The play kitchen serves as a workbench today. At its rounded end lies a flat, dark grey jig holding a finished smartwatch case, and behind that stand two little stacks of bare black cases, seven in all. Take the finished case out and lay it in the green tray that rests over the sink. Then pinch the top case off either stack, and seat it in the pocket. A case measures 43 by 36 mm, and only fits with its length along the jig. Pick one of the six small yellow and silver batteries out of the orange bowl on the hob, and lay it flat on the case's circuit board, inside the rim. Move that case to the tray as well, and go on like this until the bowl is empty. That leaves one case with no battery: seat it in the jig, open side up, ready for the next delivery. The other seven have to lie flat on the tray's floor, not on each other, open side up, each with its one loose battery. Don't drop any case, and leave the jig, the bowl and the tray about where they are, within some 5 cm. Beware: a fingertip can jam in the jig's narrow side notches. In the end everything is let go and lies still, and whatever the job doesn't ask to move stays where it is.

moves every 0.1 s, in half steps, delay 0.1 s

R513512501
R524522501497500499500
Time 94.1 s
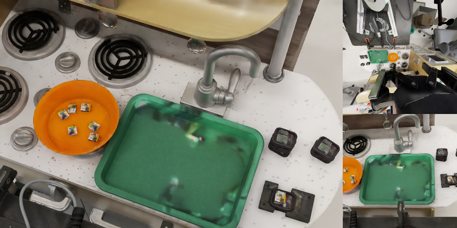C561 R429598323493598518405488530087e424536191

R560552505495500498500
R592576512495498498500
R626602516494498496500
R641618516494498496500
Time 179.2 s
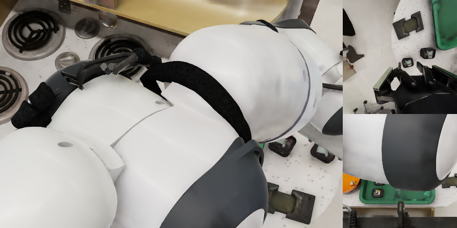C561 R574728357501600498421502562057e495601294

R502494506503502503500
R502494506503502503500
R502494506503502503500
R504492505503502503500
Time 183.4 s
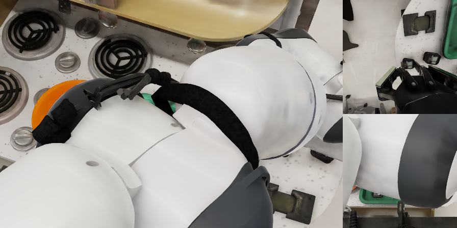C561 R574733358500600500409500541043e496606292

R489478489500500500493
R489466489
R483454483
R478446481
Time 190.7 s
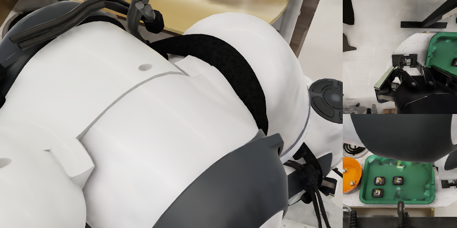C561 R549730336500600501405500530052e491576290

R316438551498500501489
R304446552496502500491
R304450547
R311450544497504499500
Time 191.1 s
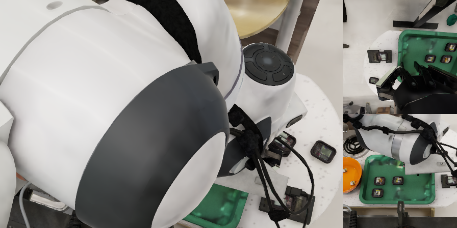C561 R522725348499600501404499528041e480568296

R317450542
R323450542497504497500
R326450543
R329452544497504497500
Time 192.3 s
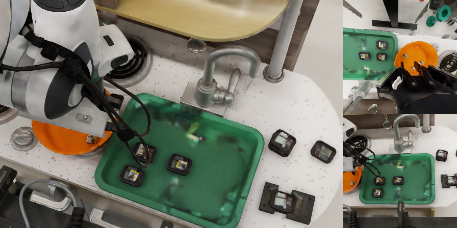C561 R465722368499600500403499526041e449563306

R509500496499506496500
R506498498499504496500
R506496498
R505496496
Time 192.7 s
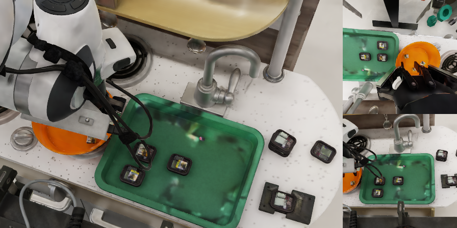C561 R465722368499600500404499527041e449564306

R505496496
R505496496
R505496496
R501496497
R499496496
R499496496
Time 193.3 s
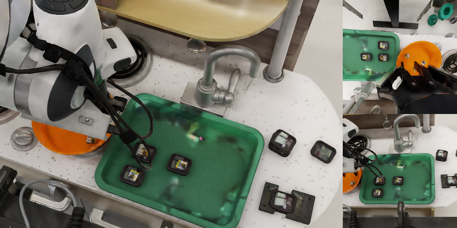C561 R466722368500600500404500528041e448564306

R500498496
R502498495
R502498495
R500498496
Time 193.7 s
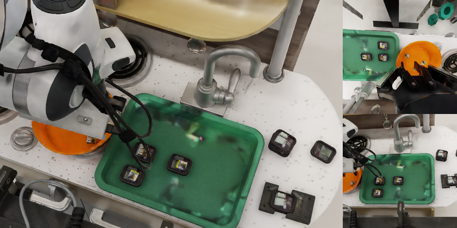C561 R466722368501600500404500528041e448564306

R499498496
R499498496
R499498496
R499498496
R499498496
R499498496
R499496498
hold
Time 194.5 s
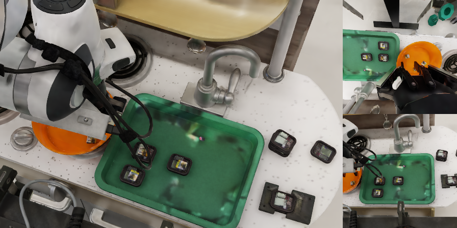C561 R466722368501600500404501528041e448563306

hold
hold
hold
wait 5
R493518505500480500487
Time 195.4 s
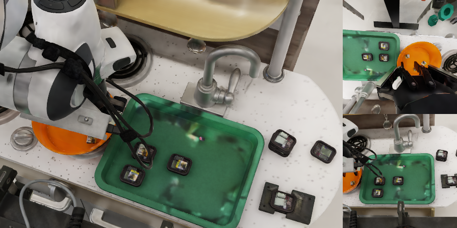C561 R466722367500600500404501528041e448563306

R488532509500458500487
R492540512501462502490
R498546516501474502500
R505546518503486501500
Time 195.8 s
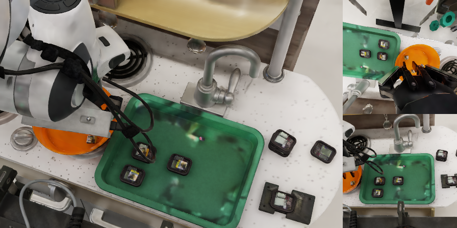C561 R464724367500600498401500514028e449565307

R506546521504490500500
R503542518504492500500
R502538516504492500500
R502536510504494500500
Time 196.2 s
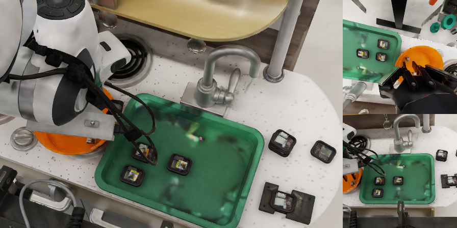C561 R464727366500600497401500513028e450567308

R501536504506494500500
R502532506506494500500
R503528507506494500500
R504522509506494500500
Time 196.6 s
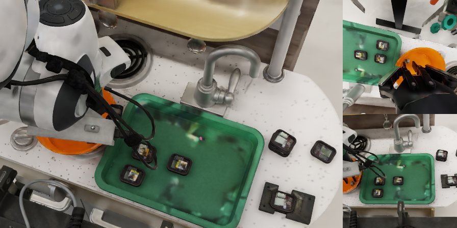C561 R464729365500600497401500513028e450568308

R504518511506494500500
R504516511506494498500
R504516509
R501514508
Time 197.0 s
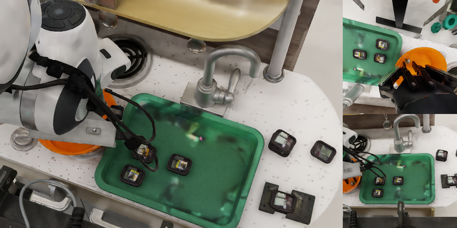C561 R464730366500600499401500511028e450569309

R501508508
R501504508
R500504506
R499504503
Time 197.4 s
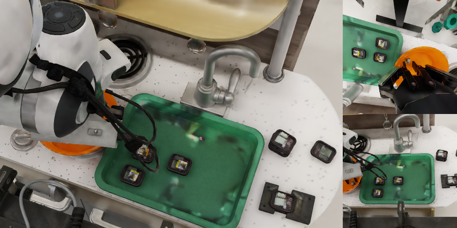C561 R464731366500600500400500510028e450570309

R500504500
R500504500
hold
R499504498498502501480
R499504496498502501480
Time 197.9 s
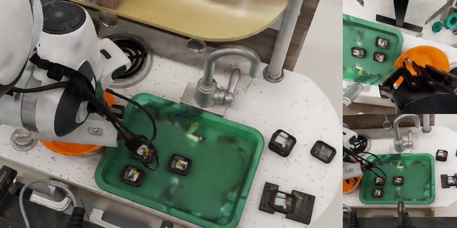C561 R465731367500600500400500510021e450570309

R498504494498502501482
R497504493498502501491
R497504493498502501491
R497504493498502501491
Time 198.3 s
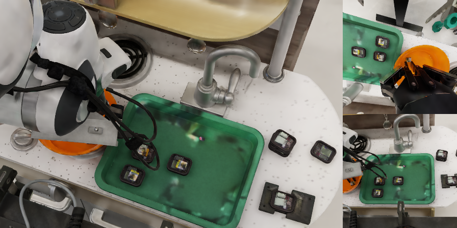C561 R465731367500600500400500510017e450570309

R497504493
R497504493
R497504493
R497504493
R496498491
R496490489
R496480489
R496470489
R498452488
R497434486
R516404479
R531378469
R575390450496506501490
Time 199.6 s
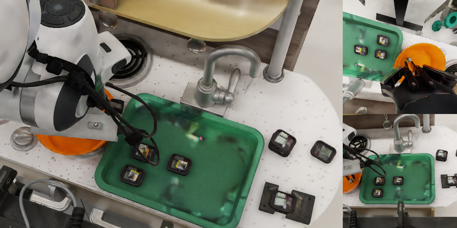C561 R467723368501600502401501510017e452565306

R610410434496508501490
R646444418494512502490
R667472410494514502490
R674490412495516504490
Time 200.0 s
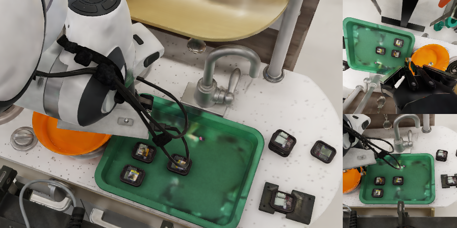C561 R485717362501600501401501515017e459560301

R672496417497516503490
R668502425497516503490
R665506434497516503490
R666510443497514503490
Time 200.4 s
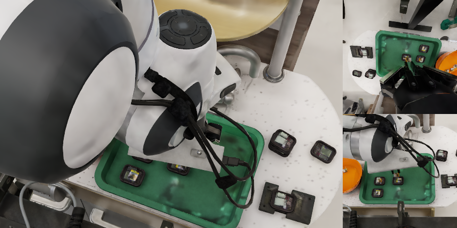C561 R512718349501600500403501523017e473561296

R670512446499514503490
R670514447499512503490
R669518448500510504490
R641534459500508504490
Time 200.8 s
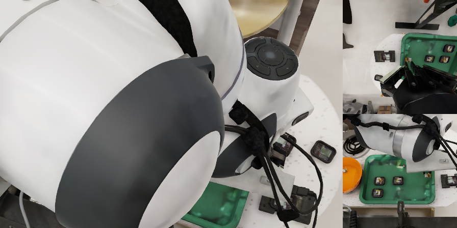C561 R538721340502600500404501529017e485567291

R614548469500504504490
R568552487
R533550502
R511534511
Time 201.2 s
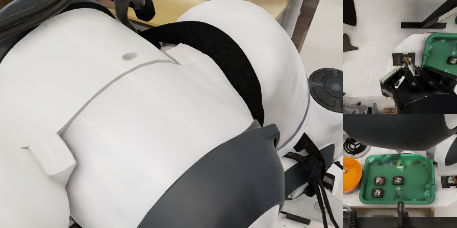C561 R552729334501600500405501531017e493575288

R501516515
R502502512
R505494507
R504490505
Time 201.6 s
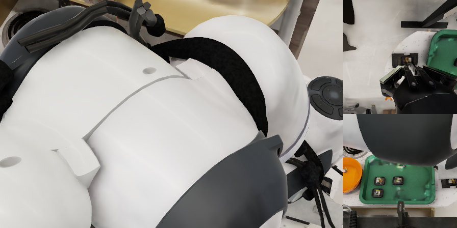C561 R552733336501600500405501530017e494580289

R503490501
R503492501
R503492501
R503492501
R503492501
R503492501
R502492499
R500492500
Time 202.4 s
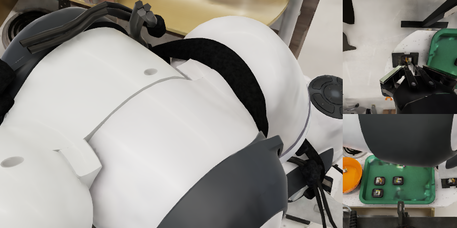C561 R553733336500600500405500531017e495580289

R499494498
R497494499
R497496499
R496496500
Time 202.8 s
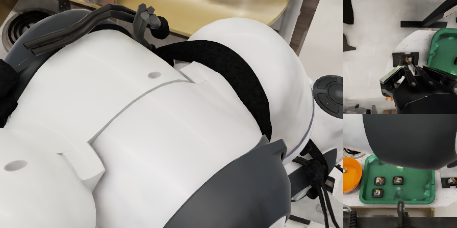C561 R553733336500600500405500531017e495580289

R497496499
R497496499
R497496499
R499496498
R499496498
R499496498
R499496498
R497496499
R497498497
R497498497
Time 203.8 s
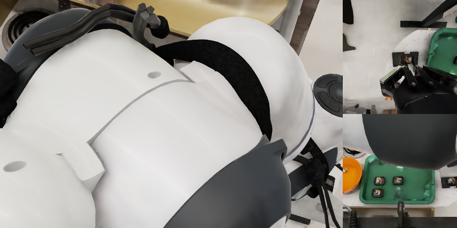C561 R553732337500600500405499531017e495580289

R497500497
R497500497
hold
hold
hold
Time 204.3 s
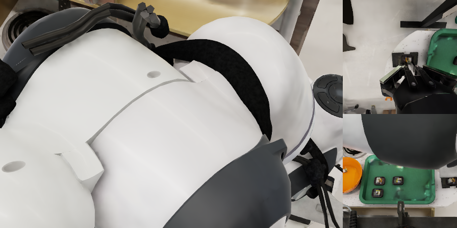C561 R552732336499600500405499531017e495580289

hold
hold
hold
R503502501499500498538
R503504501499500498538
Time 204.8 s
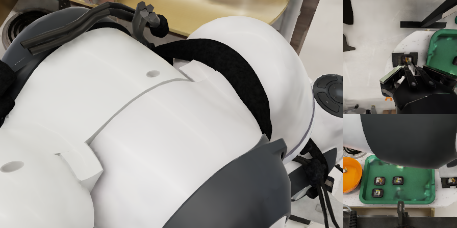C561 R552732336499600500405499531021e495580289

R501506491499500498537
R501508480499500498528
R502512482499500498519
R505514485499500498511
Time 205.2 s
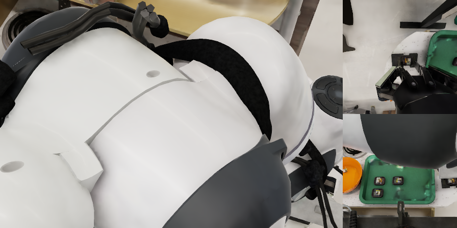C561 R551733335498600499405499531053e495580289

R509512490
R509512495
R509514496
R509516496
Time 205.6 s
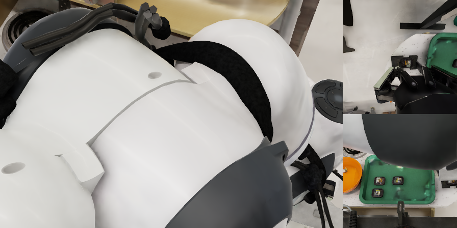C561 R551734334498600499405498531054e495580289

R509516496
R512514498
R512514498
R513514499
R513514499
R512514498
R510512498
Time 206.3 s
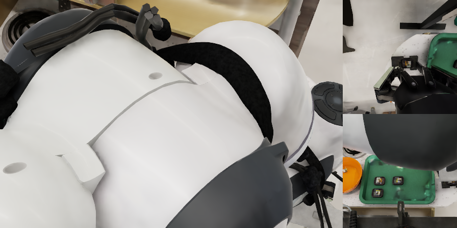C561 R551734333499600499405499531054e495580289

R507508502
R506504504
R506502504
R506502504
R506502504
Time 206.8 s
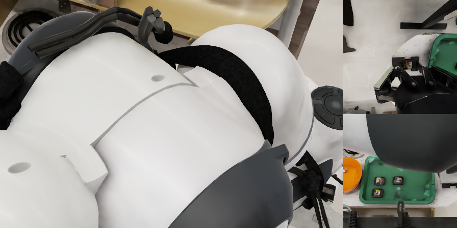C561 R552735333500600499405500531054e495581289

R503502503
hold
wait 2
R500502500500500500495
R500500500500500500495
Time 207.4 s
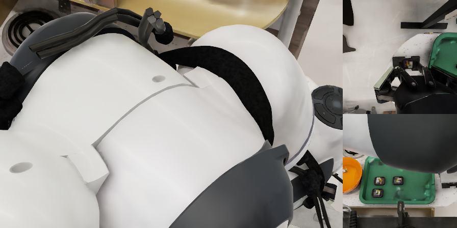C561 R553735333500600500405500531051e496581289

R498500501500500500492
R494502500
R494500500500500500486
R491498499500500500489
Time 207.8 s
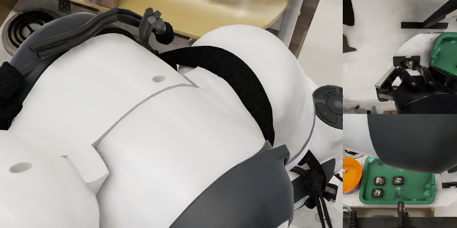C561 R553735333500600500405500531045e496581289

R485490495500500500490
R481482490500500500492
R481472490500500500493
R481460490500500500493
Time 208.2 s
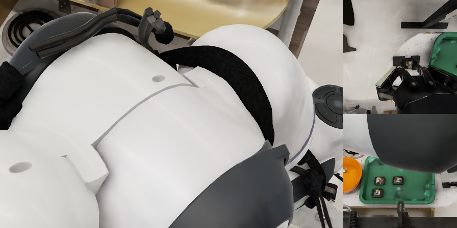C561 R553735333501600500405501531043e495580288

R477446492
R475432490
R442420494
R411414498
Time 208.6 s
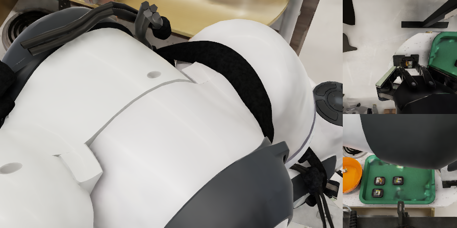C561 R553730334501600501405501531043e494577289

R360428504497504503490
R323442508497508503490
R300458508499512503490
R290466506499514503490
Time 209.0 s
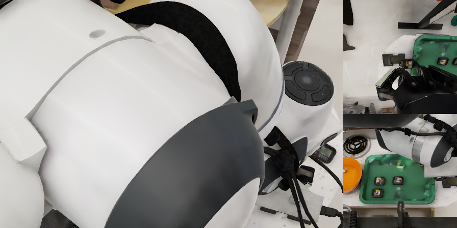C561 R532725339501600500405500531043e485569292

R301476501498514501490
R315482498498512501490
R358502492498510501490
R396522486499510503490
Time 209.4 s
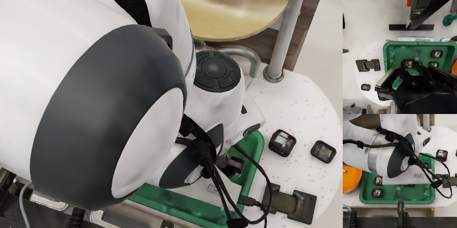C561 R509727342501600500405501533043e476566297

R440528482501510502490
R469532482501510502490
R485524484500508500490
R488516490501508502490
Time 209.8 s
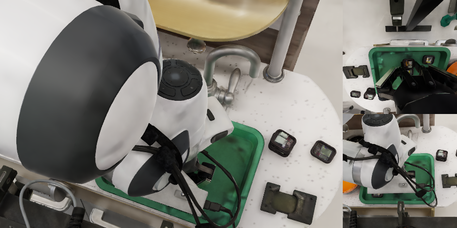C561 R503732340501600500406501533043e473568300

R490508495501508502490
R489504500501508502490
R489500500501508502490
R489500500501508502490
